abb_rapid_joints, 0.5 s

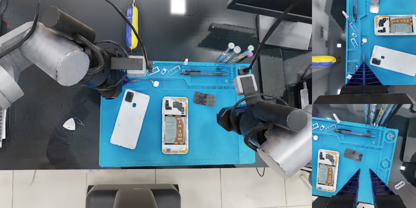R joints -21 -52 26 -115 -43 82 -57, 353 -261 46, 30 5 -95, 18 -98 0, 29. L joints -66 35 -68 -64 93 53 146, 433 20 27, 1 -50 -87, -100 -2 0, 4. Camera 301 11 693, 10 -11 -99, 1 -99 11
T_ROB_R: MoveAbsJ [-21.3,-52.3,26.4,-115.4,-42.9,82.0,-57.5], vmax, fine, tool0;
T_ROB_R: g_MoveTo 29.2;
T_ROB_L: MoveAbsJ [-65.9,35.5,-67.6,-63.7,93.3,53.2,145.6], vmax, fine, tool0;
T_ROB_L: g_MoveTo 3.6;

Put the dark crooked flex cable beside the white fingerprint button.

T_ROB_R: MoveAbsJ [-10.2,-52.9,17.4,-119.7,-37.4,83.8,-42.5], vmax, fine, tool0;
T_ROB_R: g_MoveTo 29.8;
T_ROB_L: MoveAbsJ [-65.8,35.4,-67.6,-63.7,93.4,53.0,145.8], vmax, fine, tool0;
T_ROB_L: g_MoveTo 1.2;
